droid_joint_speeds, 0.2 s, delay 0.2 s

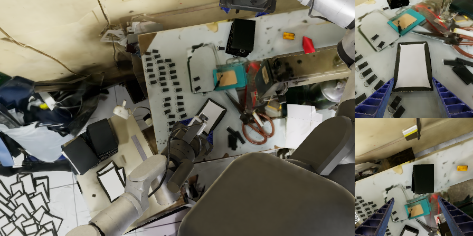R joints -27 -76 13 -88 -67 86 -24, 372 -505 192, 15 -20 -97, -82 -57 -1, 83. L joints -62 18 -98 -82 13 15 45, 247 -198 28, 9 -78 -62, -99 -12 0, 73. Camera 179 -5 1042, 14 -15 -98, -74 -67 0

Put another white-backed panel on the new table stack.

[0.00, 0.00, 0.00, 0.00, 0.00, 0.00, 0.00, 0.19, 0.00, 0.00, 0.00, 0.01, 0.00, 0.00, 0.00, 0.40]
